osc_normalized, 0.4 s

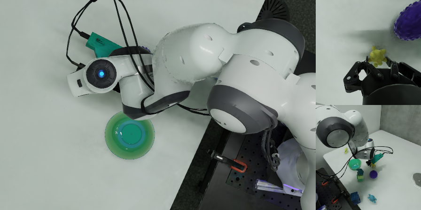R 629 2 46, 16 -1 -99, -99 6 -16, 66. Camera 415 59 1363, 1 -4 -100, -92 -40 0

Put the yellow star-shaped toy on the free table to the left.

[0.009, 0.253, 0.218, 0.005, 0.005, 0.057, 0.42]
